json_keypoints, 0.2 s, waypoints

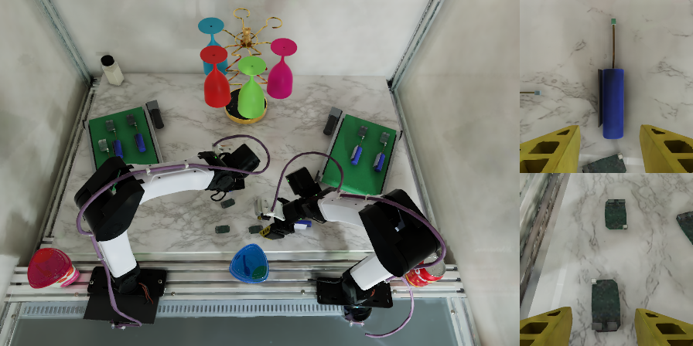R 170 -49 36, -14 75 -65, 99 16 -3, 41. L 300 63 61, 47 5 -88, 15 -99 3, 39. Camera -175 -30 946, 49 0 -87, 4 -100 3
{"right": {"points": [186.4, -138.7, 113.7, 139.7, -54.0, 36.4, 200.2, -44.3, 34.8]}, "left": {"points": [243.2, 57.6, 166.6, 304.8, 34.1, 62.0, 295.6, 92.8, 60.3]}}

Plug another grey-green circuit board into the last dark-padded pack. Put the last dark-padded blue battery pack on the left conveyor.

{"right": {"points": [185.4, -139.3, 117.5, 136.0, -51.0, 46.0, 196.5, -39.1, 45.5]}, "left": {"points": [244.3, 54.8, 162.5, 306.4, 35.7, 57.3, 297.1, 94.8, 58.1]}}
